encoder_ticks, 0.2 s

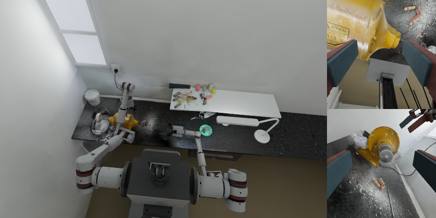R joints 119 -92 -97 -56 92 79 -140, 488 47 121, 6 100 1, 71 -5 71, 76. L joints -138 -102 101 -89 -7 142 -37, 544 290 215, -10 -5 -99, 26 -97 2, 60. Camera -186 -13 1389, 57 3 -82, 8 -100 2
3402,997,947,1408,3099,2951,459,76,479,883,3194,1039,1972,3667,1631,60

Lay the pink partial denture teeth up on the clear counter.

3350,1054,971,1322,3123,2994,491,76,430,850,3179,1193,1955,3587,1505,52
